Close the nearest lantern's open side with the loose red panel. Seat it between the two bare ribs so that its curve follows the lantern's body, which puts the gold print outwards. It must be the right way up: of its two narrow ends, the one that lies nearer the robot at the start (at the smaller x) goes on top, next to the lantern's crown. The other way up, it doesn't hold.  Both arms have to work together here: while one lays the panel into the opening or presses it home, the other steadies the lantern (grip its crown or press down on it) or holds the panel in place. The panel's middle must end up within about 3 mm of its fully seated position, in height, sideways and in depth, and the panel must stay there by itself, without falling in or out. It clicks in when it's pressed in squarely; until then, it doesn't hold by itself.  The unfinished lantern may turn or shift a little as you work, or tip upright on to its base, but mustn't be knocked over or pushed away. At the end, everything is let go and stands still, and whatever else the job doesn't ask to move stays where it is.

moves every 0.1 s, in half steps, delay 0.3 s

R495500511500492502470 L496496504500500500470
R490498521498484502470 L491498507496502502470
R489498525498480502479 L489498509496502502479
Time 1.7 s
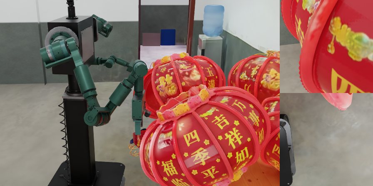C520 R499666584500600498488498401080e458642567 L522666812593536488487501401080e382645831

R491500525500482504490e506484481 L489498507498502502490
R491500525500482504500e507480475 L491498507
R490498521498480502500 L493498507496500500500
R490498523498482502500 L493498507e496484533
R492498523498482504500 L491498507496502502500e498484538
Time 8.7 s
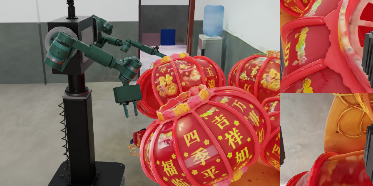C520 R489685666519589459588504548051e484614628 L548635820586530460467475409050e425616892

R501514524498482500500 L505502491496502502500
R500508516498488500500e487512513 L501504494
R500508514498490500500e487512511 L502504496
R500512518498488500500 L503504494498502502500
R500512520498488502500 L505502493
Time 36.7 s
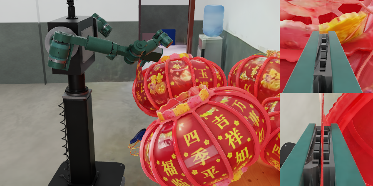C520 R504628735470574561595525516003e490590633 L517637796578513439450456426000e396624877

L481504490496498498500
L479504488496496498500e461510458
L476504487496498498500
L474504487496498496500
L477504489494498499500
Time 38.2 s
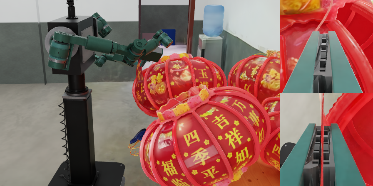C520 R504628735470574561595525516003e490589633 L499639786582504443451453427000e370625850

L487504491
L489504487498498502500
L486504481
L484506480498498502500
L484506480498496504500
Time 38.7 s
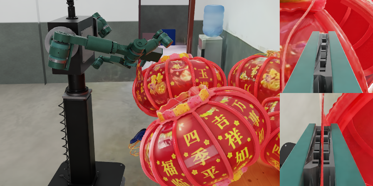C520 R504628735470574561595525516003e491589632 L494641781583502444452451427000e364623840

L483506478
L484508480
L484506480498498502500
L491504487
L492504485498498504500
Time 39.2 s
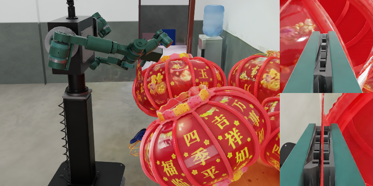C520 R504628735470574561595525516003e491589632 L490642776584504445454450426000e360620833

L490506479
L487508477500498504500
L487508475500496504500
L487508475498496504500e492488485
L489508477498498504500e495490494
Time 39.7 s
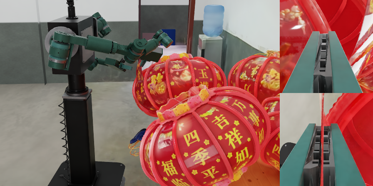C520 R504628735470574561595525516003e491589632 L487644771584505447456449426000e358617827

L489508477499498506500
Re502490496 L492504485
Re504490496 L494506483
L493506477498498502500
L493506475
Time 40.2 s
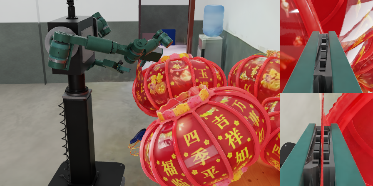C520 R504628735470574561595525516003e491589632 L483645764586508449460448425000e355614820

L495508474498498504500e498496484
L495508474e498496486
L493506475498498504500
L493508477498496504500
L496506484
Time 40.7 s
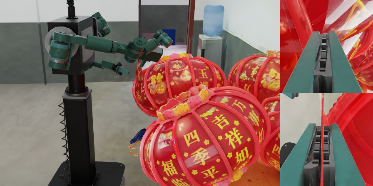C520 R504628735470574561595525516003e491588632 L482648758586510450462447424000e354613815

L498506482
L499506476
L499508474496498502500
L499508474
L499508472496498502500
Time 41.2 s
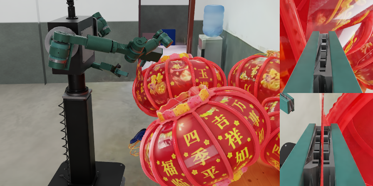C520 R504628735470574561595525516003e491588632 L481649752587511451464447423000e354612813

L499506474
L499506474496496502500
L500506482
L502506480494498505500
L503506475
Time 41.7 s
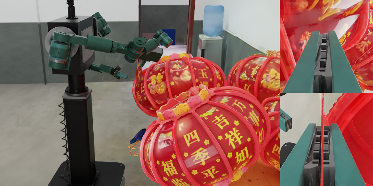C520 R504628735470574561595525516003e491588632 L480651745588512453466447423000e356616811

L503506473494498503500
L503506473
L503506473
L503506473496498500500
L503506473
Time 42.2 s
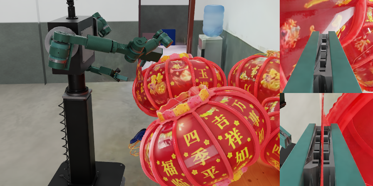C520 R504628735470574561595525516003e491588632 L481653738588512454467445423000e359620810

L504504481
L504504483496498500500
L506506477
L507506473
L507506473496498500500
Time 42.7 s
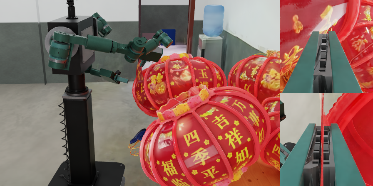C520 R504628735470574561595525516003e491588632 L482654733588511455468444424000e362625809

L507506475
L508506477498498500500
Re502490498 L504504483
Re502490498 L507504487
L511504487498498502500e525528503
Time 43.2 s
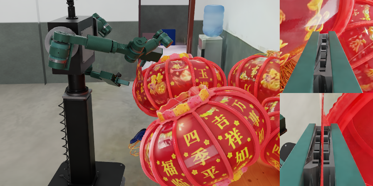C520 R504628735470574561595525516003e491588632 L483656726589510456469443424000e367631807

L513504487e529530505
L511504487
L509502487
L509502489498498500500e525526507
L509502491e532532515
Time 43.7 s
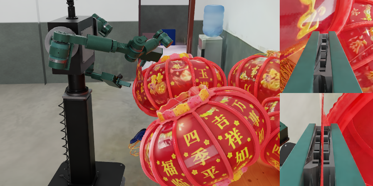C520 R504628735470574561595525516003e491587631 L486657722590511457470442424000e373637807

L505502493
L506502497
L508502497e526522513
L508500497e534530518
L508502499
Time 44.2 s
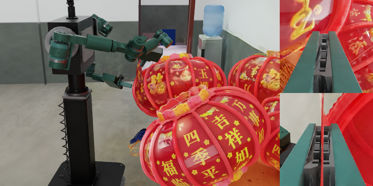C520 R504628735470574561595525516003e491587631 L488658720590510458471442424000e377642807

L508502499
L506500497e530522515
L506500497e538528520
L506500499
L504500500
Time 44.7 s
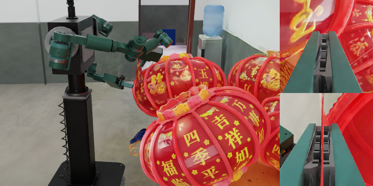C520 R504628735470574561595525516003e491587631 L490658719590511458471442424000e382646809

L504500500e530518513
L506502499e540524516
L506500497
L504500498498500500500
L504500500e527514509
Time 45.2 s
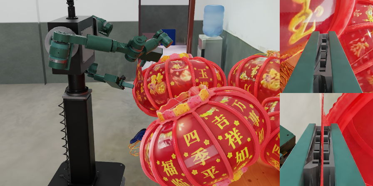C520 R504628735470574561595525516003e491587631 L491658719590511458471442424000e390651813

L506500499e533518510
L506500499
L504502500
hold
Le515506504
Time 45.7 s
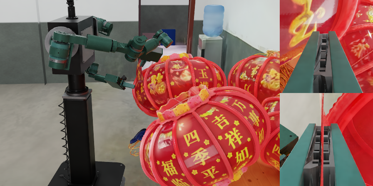C520 R504628735470574561595525516003e491587631 L492658719590510458471441424000e396654815

Le515506504
hold
L504500502
L506500503
L506502503
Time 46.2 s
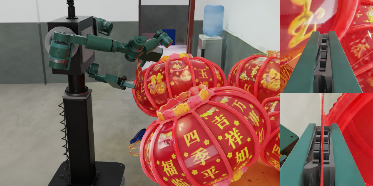C520 R504628735470574561595525516003e491587631 L493658719590510458471441424000e398655815

L508502503e531514511
L509502505e538516514
L509502505
L508502503
L506500503
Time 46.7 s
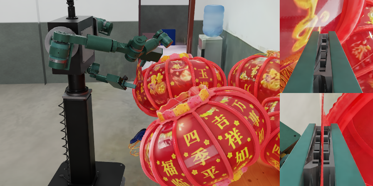C520 R504628735470574561595525516003e491587631 L494659719590510458472441425000e400656816

L507500505
L509502505e529510511
L509502505e533512510
L508502503
L508502503
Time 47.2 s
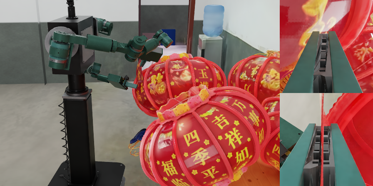C520 R504628735470574561595525516003e491587631 L497659721590510458472441425000e404657818

L509502505
L507502505
L506502503
L508502503e523506508
L509502505e525506509
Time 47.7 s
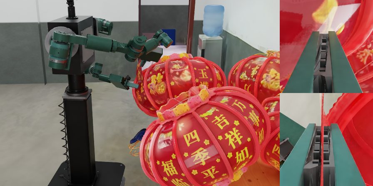C520 R504628735470574561595525516003e491587631 L498659722590510458472441425000e408659819

L509502505
L507502505
L500500500
L500500500
hold
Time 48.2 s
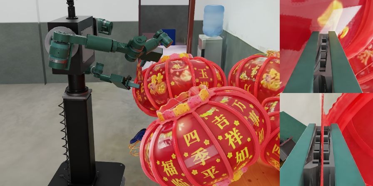C520 R504628735471574561596525516003e491586631 L500659722590510457471441425000e410659820

hold
R500500500500500500514
R500500500500500500510
hold
hold
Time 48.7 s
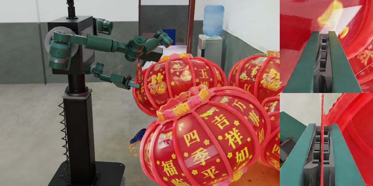C520 R504628735471574561596525516008e491586631 L500659722590510457471441425000e411660820

hold
hold
hold
R500500500500500500507
R500500500500500500507
hold
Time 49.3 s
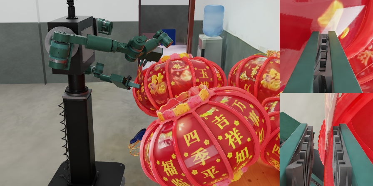C520 R504628736471574561596524516013e491586631 L500659722590510457471441425000e411660820

hold
hold
hold
R505488489
R512476479
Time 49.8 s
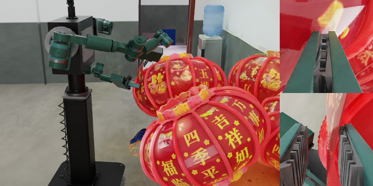C520 R504628736471574561596524516020e492586631 L500659722590510457471441425000e411660820

R513468476
R513464476
R511456477500500498521
R511450477500500498521
R512442479500500500512
R510436481
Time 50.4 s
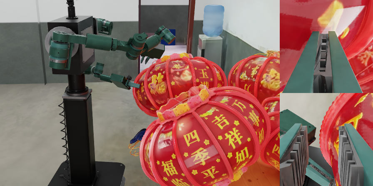C520 R507620730471574561596524516028e493581628 L500659722590510458471441425000e411660820

R510432481
R510434481
R510432481
R510432481
R507462489
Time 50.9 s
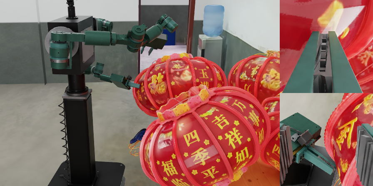C520 R509605725471574561596524516041e494573626 L500659722590510458471441425000e411660820

R502490498e499502506
hold
hold
hold
hold
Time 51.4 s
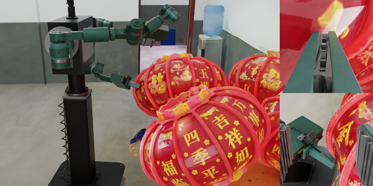C520 R511594721471574561596524516041e493565626 L500659722590510458471441425000e411660820

hold
hold
L491492495
L483486490
L477474492
L475466497
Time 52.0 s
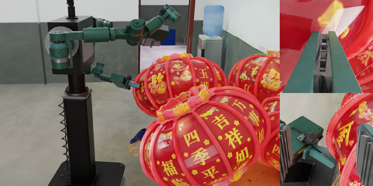C520 R511594721471574561596524516041e493566627 L500659722590510458471441425000e411659820

L474458501
L472450503
L484472502
L494494501
hold
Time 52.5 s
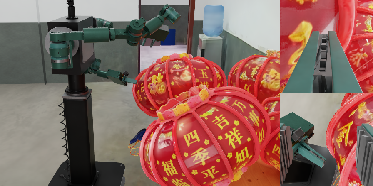C520 R511594721471574561596524516041e493566627 L495650722590510458471441424000e406658819

hold
hold
hold
hold
hold
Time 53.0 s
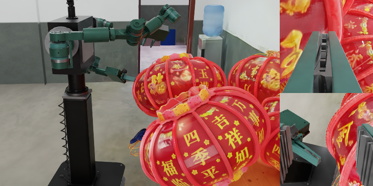C520 R511594721471574561596524516041e493566627 L493648722590510458471441425000e404658818

hold
hold
hold
hold
hold
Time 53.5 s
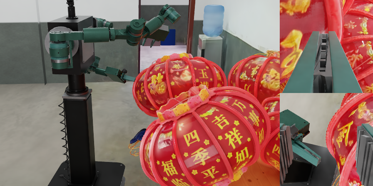C520 R511594721471574561596524516041e493566627 L493648722590510458471441425000e404658818

hold
hold
hold
hold
hold
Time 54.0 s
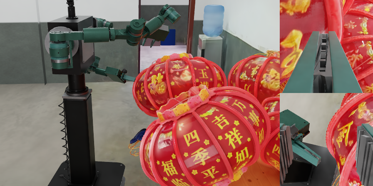C520 R511594721471574561596524516041e493566627 L493648722590510458471441425000e404658818

done
